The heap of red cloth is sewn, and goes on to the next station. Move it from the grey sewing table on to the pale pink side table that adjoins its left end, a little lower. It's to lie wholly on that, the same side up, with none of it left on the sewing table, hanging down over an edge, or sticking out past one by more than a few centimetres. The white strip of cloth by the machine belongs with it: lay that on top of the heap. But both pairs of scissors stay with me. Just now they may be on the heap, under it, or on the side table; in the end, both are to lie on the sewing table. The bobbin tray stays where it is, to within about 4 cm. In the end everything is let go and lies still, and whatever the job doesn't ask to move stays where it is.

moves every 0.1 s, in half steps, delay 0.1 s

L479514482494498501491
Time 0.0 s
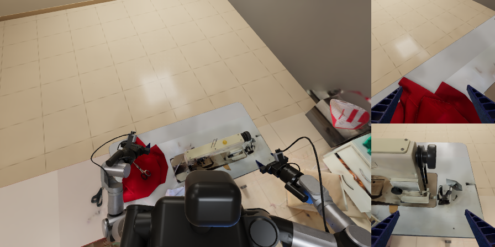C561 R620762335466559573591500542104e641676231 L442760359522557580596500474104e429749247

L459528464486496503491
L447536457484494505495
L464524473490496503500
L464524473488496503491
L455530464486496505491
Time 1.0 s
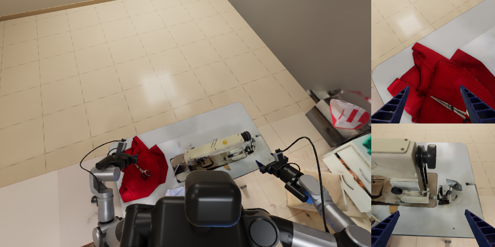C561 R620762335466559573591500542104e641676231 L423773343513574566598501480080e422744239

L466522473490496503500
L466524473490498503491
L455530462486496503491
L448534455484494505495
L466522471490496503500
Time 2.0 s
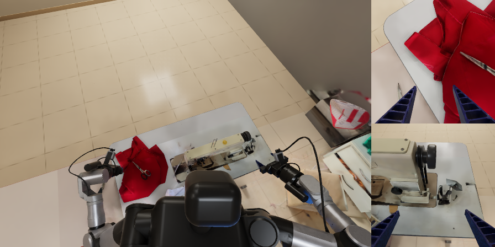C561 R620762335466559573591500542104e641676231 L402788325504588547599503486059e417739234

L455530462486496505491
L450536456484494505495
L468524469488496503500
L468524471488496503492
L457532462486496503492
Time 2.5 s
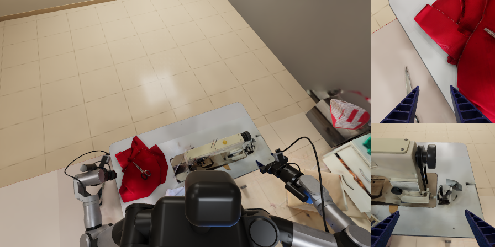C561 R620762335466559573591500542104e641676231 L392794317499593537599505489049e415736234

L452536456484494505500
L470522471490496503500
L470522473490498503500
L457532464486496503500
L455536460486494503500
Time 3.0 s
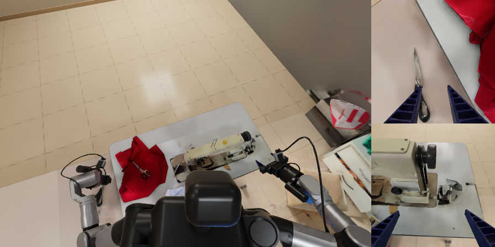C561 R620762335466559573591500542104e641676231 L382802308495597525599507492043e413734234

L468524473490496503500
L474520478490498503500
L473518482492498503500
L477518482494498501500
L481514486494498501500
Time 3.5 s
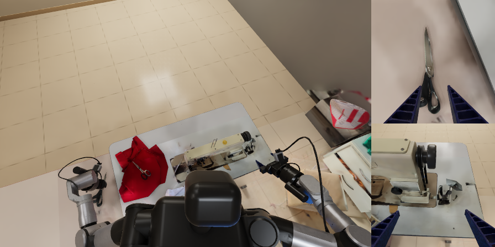C561 R620762335466559573591500542104e641676231 L374808301492598515599509494043e411733237

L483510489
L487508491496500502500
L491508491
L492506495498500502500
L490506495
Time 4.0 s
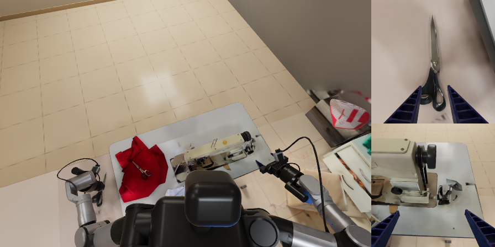C561 R620762335466559573591500542104e641676231 L371811298491599512599510495043e411733238

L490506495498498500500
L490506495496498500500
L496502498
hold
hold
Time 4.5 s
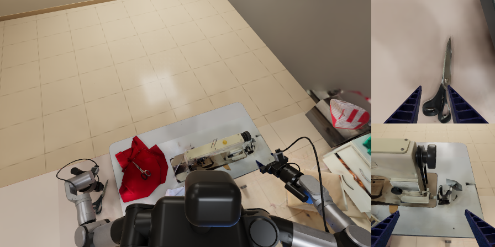C561 R620762335466559573591500542104e641676231 L369812297491599510599510495043e410732239

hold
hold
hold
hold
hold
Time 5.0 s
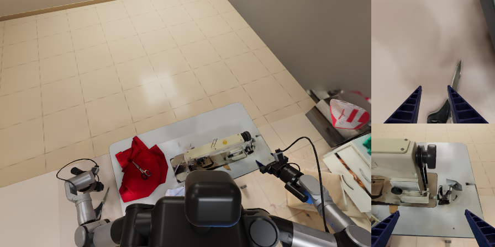C561 R620762335466559573591500542104e641676231 L369812297491599510599510495043e410732238

L507504470498506502500
L513510443496510502500
L516514435496510502500
L515510439496510502500
L515510439496510502500
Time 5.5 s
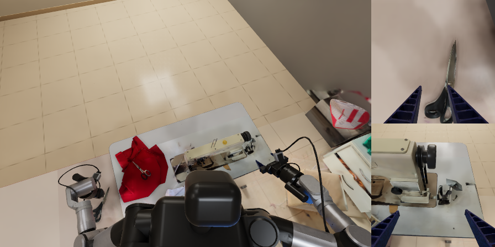C561 R620762335466559573591500542104e641676231 L372814286490599507599511488043e412732230

L513510445496508502500
L509506465498506500500
L503516484
L502526494
L503528492
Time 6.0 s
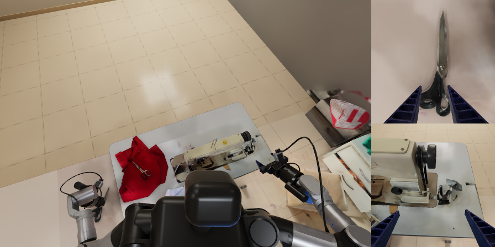C561 R620762335466559573591500542104e641676231 L374817276489599505598511482043e415732222

L502522498
L502518498
L502516498
L502514498500502500500
L502514498
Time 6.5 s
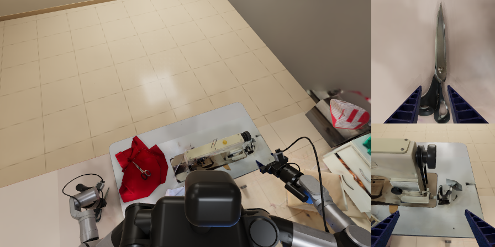C561 R620762335466559573591500542104e641676231 L374822275489599505598511482043e416733222

L502514500
L502512500
L502508500500500500460
L502504500500500500460
L502502502500500500473
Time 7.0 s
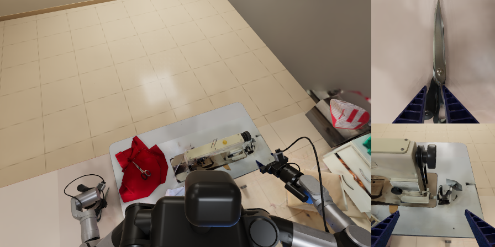C561 R620762335466559573591500542104e641676231 L374824275489599505598512481027e417734223

L502502502500500500480
L502502502500500498480
L502502502500500498480
hold
hold
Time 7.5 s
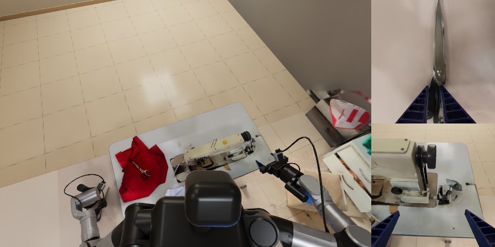C561 R620762335466559573591500542104e641676231 L374824275489599504598511481021e416734223

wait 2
L502456500
L502408500
L503394516502496502490
L520406530502494500490
L542422550502492498490
L551430564502488498490
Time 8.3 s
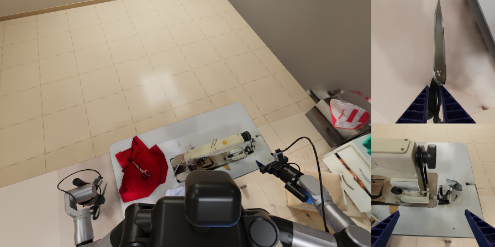C561 R620762335466559573591500542104e641676231 L379804279491600504599510486021e412728221

L560434575504488498490
L558434573504488498490e464470545
L553448565502490496490e462462543
L542464552502492498490
L544472546502492498490
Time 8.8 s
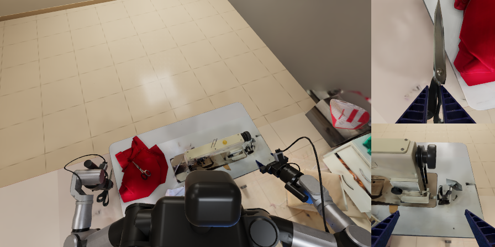C561 R620762335466559573591500542104e641676231 L393788295493600505600507500021e406724232

L544484552502488496490e480478544
L545496556502484494490e480474548
L544502552500482496490
L527502532500490498490
L525504532502490498490e490482527
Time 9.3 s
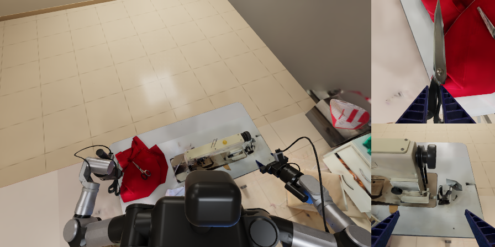C561 R620762335466559573591500542104e641676231 L404786308496600506599503513021e403722244

L538508543502482496490e491480539
L544508552502484496490
L529504533500490496490
L529504535500490496490e497488534
L540508546502482496490e500488544
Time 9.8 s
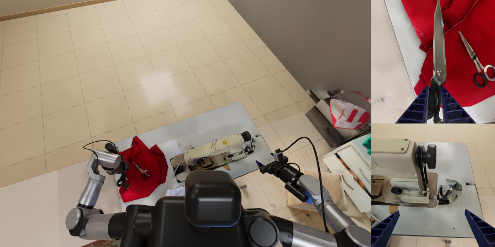C561 R620762335466559573591500542104e641676231 L413788318498600507596500526021e403721253

L544508554504482496490
L529506535502490498490
L529504535500490496490
L538508545500484496490e512498545
L548508554502480496490e516498552
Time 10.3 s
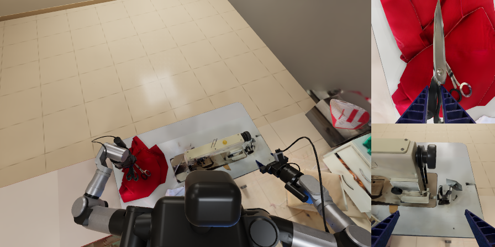C561 R620762335466559573591500542104e641676231 L423790329500600508592496540021e406723263

L525504534502488498490
L529504535502490496490
L538508545502484496490
L550508554502482494490
L529504533500488496490e513494531
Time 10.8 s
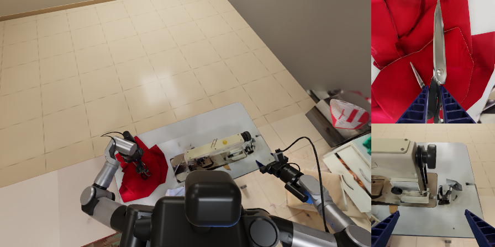C561 R620762335466559573591500542104e641676231 L433792340502599511584492553021e411724273

L527504534502488496490e511492531
L534508547502482498490
L550508554502482494490
L529504535502490496490
L527504534502488498490
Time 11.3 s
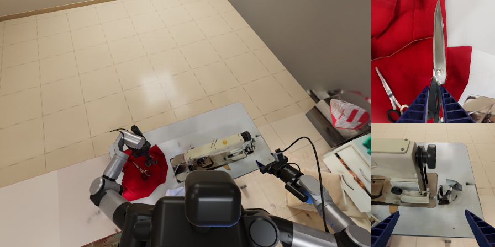C561 R620762335466559573591500542104e641676231 L443794351505599513576488564021e418726283

L538508545502482496490
L552508555502482494490
L527504534500488496490
L529504535502488496490
L538508547502482496490
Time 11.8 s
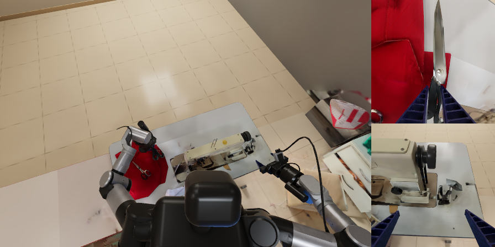C561 R620762335466559573591500542104e641676231 L452796361506599515566485574021e427727290

L552508555502482494490
L527502534500488496490
L527508532500486496490
L535514543502480496490
L541514542502482496490
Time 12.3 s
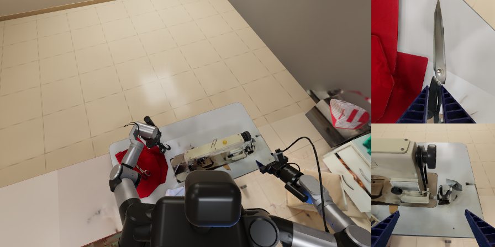C561 R620762335466559573591500542104e641676231 L461799371507598517553482583021e437727298

L520522526502490498490
L509530511
L502530504
L503524506
L501518506
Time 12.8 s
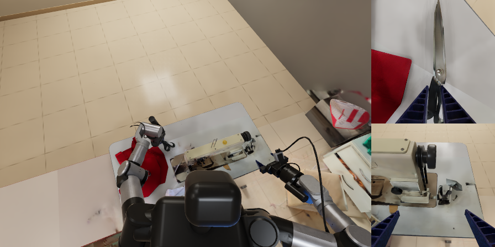C561 R620762335466559573591500542104e641676231 L466805376507598519548480585021e445727301

L502514504
L502512504
L504510502
L502510502
L502510504
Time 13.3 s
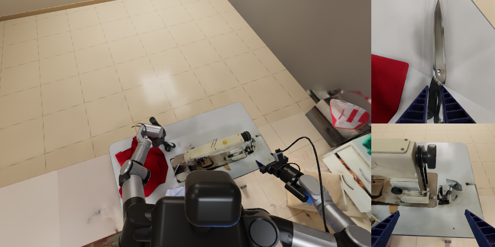C561 R620762335466559573591500542104e641676231 L467809377507598519548480585021e447727302

L502510502
L502504502500500500516
L500502500500500500516
L500500500500500500513
hold
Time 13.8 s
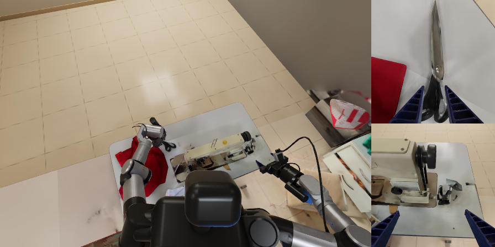C561 R620762335466559573591500542104e641676231 L467810377507598519548480585035e448727302

hold
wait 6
L495464488
L490428475498502502500
L480424454500504504508
L477436436500506504508
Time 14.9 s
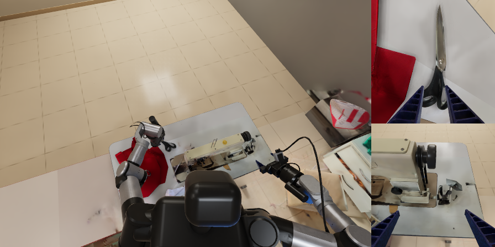C561 R620762335466559573591500542104e641676231 L465801373506598518548482586038e442727300

L474456430498506506511
L477466440500506504507
L480474446500506504500
L477486444499504506508
L477496438497506508508
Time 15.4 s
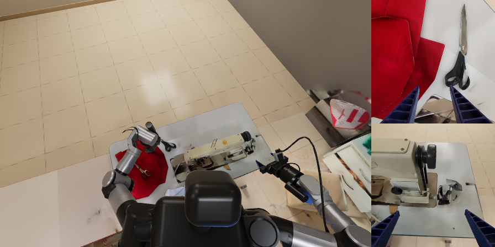C561 R620762335466559573591500542104e641676231 L459791357502599517553485583052e427729289

L475500436495506508505e453484466
L477500438497506508508e451478466
L471504435497508510508
L477506434497508508500
L475506436497506508508
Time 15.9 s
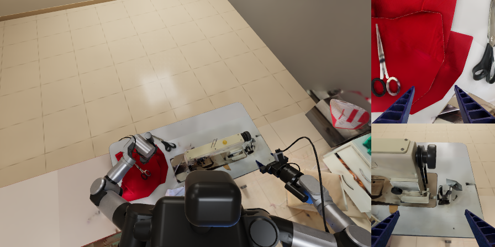C561 R620762335466559573591500542104e641676231 L452791341495599514559491580065e417726280

L473504436497506508507e459470466
L475504440497506508500e460462473
L485504461498506506500
L491504469498504504508
L489502469498502504508
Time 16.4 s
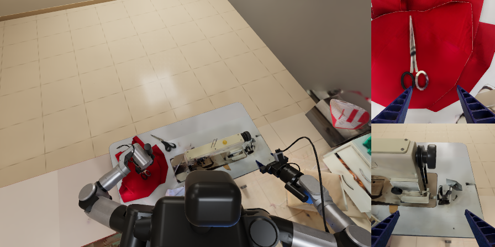C561 R620762335466559573591500542104e641676231 L447792328490599513563497578074e409721272

L489502469498502504500e483476489
L490502475e483472493
L492500481500504502500
L493500483
L495502486498502502500
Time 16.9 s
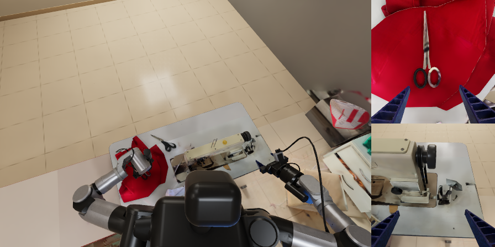C561 R620762335466559573591500542104e641676231 L444792321488598512565499576080e405717269

L495502488
L495502488
L495500488500500502500e492482499
L495500492e494480503
L498500496
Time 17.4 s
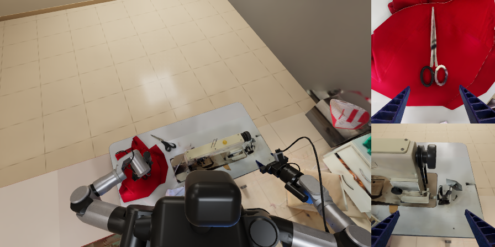C561 R620762335466559573591500542104e641676231 L443793318486598511565500576080e404715268

hold
hold
hold
L504518500494500505500
L506534499489500509500
L506536499489500509500
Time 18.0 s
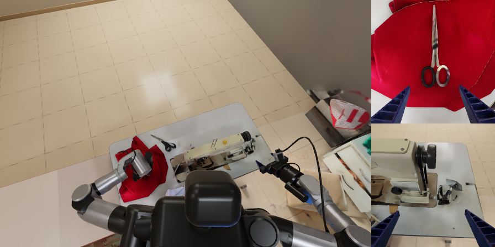C561 R620762335466559573591500542104e641676231 L443795318484598509565504576080e405716270

L500518500496500506500
L500514500e503496510
L498518500498500502500e503494512
L498520500
L502516500
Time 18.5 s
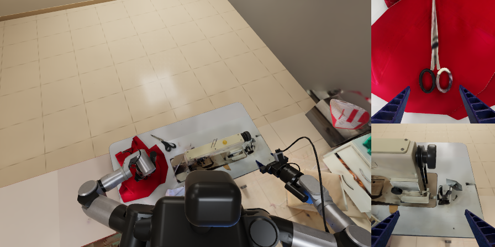C561 R620762335466559573591500542104e641676231 L444801317480598505565510575080e408719274

L500514500498500502500
L500514500
L500512500
L500512500498500502500e503494510
L500508500e501492512
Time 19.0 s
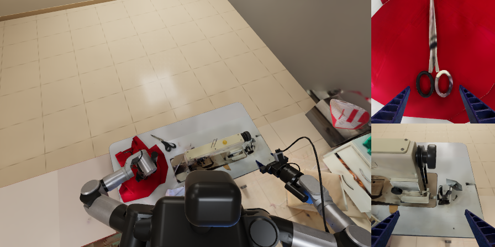C561 R620762335466559573591500542104e641676231 L444804317479598503565511575080e409720275

L496502502500498502460
L496500502500498500460
L498500502500500500460
L498500502500500500460
L498500500500500500460
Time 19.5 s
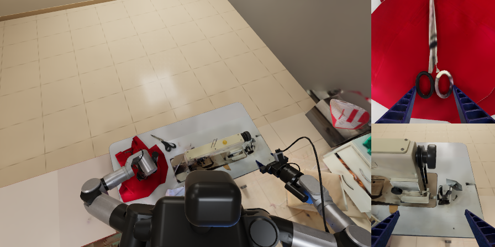C561 R620762335466559573591500542104e641676231 L444805317479598503565512575060e410720276

L498500500500500500460
hold
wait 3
L511460511
L524418522502500498490
L550412552506500497490
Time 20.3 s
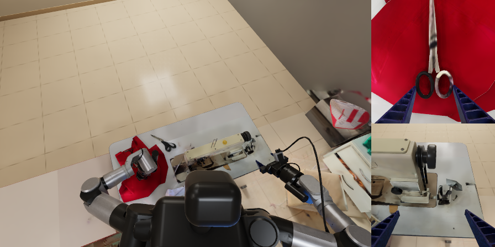C561 R620762335466559573591500542104e641676231 L445800318479598502564512576060e410718278

L565426564506500495490
L563446562506500495490e535476561
L548458550504500496490e530468555
L544464546504502498490
L530478529
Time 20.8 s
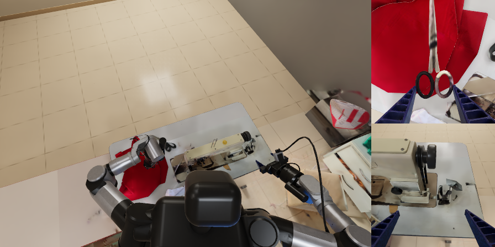C561 R620762335466559573591500542104e641676231 L459784332483598506565506576060e417713291

L534496529502500496490
L545508540504498494490e529484533
L554508551507500493490e535482537
L526502530
L530510529502500498490
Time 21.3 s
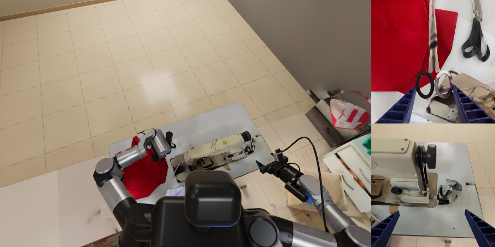C561 R620762335466559573591500542104e641676231 L470784341488599510565501576060e424711298

L543518540504500496490
L554522545507500493490
L534514531504500496490
L534514531502500496490e531498519
L544518544504500494490e541502519
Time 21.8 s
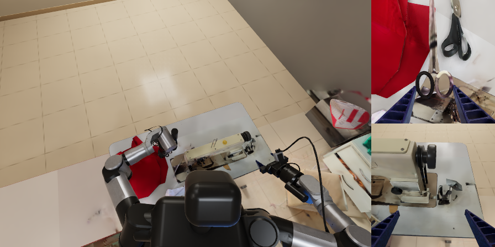C561 R620762335466559573591500542104e641676231 L479788350492599513564495576060e432714303

L550522546506500495490
L533516533
L533514533502500496490
L544518544504500494490
L550520546506498495490
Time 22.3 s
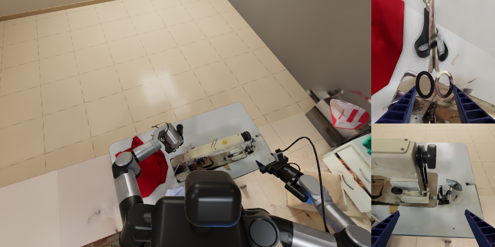C561 R620762335466559573591500542104e641676231 L490793361497598517564489576060e443716307

L532514531504498496490
L532516531504500496490
L543524542506500495490
L547524540507500493490
L520514524
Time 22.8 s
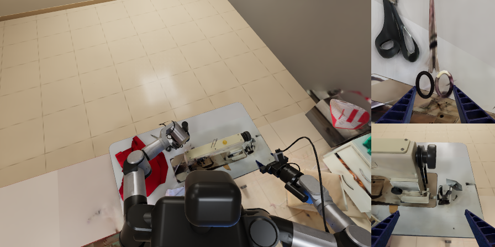C561 R620762335466559573591500542104e641676231 L502798371502598522563481576060e454718309

L507522511
L507530509
L508532503
L504526504
L504522502
